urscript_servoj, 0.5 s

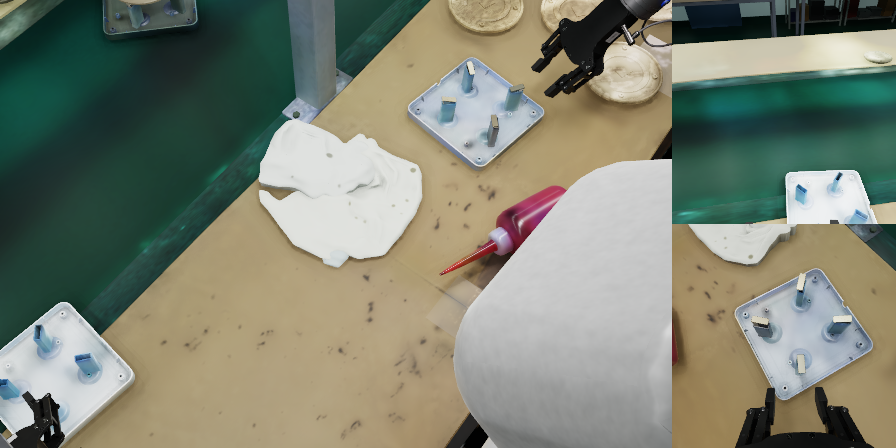R joints -53 84 24 -60 46 -15 69, 302 -557 75, 34 48 -81, 79 -61 -3, 38. L joints 7 19 2 -125 -24 59 7, 474 224 159, 82 -11 -56, -14 -99 -2, 70. Camera 78 202 962, 30 -39 -87, -79 -61 0
servoj([-0.9310, 1.4628, 0.4245, -1.0407, 0.8085, -0.2572, 1.1996]) # right
rq_move(118) # right
servoj([0.1234, 0.3266, 0.0332, -2.1902, -0.4208, 1.0328, 0.1256]) # left
rq_move(0) # left

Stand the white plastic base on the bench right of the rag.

servoj([-0.9231, 1.3836, 0.5962, -1.0369, 0.7147, -0.2201, 1.2881]) # right
rq_move(104) # right
